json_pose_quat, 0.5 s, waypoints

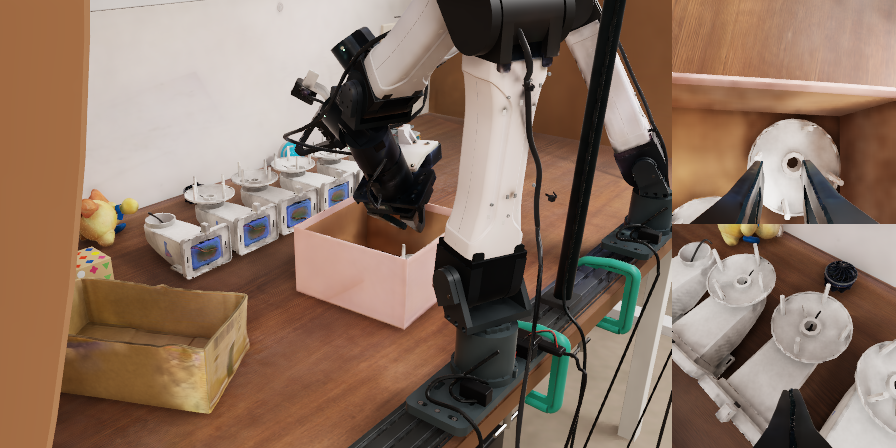R 509 -7 130, 60 52 -61, 64 -76 -1, 0. L 230 58 89, 1 -56 -83, -99 -14 8, 23. Camera -289 807 480, 61 -69 -40, -75 -66 -1
{"right": {"position": [0.509, -0.007, 0.130], "rotation": [0.156, -0.843, -0.305, -0.415], "gripper": 0.000}, "left": {"position": [0.230, 0.058, 0.089], "rotation": [0.218, 0.730, -0.618, 0.193], "gripper": 0.023}}

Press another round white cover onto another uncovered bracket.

{"right": {"position": [0.511, -0.006, 0.132], "rotation": [0.157, -0.842, -0.305, -0.418]}, "left": {"position": [0.248, 0.052, 0.093], "rotation": [0.215, 0.716, -0.621, 0.237]}}
